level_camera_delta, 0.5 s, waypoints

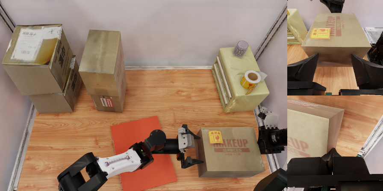R 432 864 241, -34 92 19, 94 32 15, 0. L 208 850 244, 100 3 1, 1 -1 -100, 87. Camera 1027, -1 87 49, 100 1 0

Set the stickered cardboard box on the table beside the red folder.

R481509491493501516500 L524489496504499488501
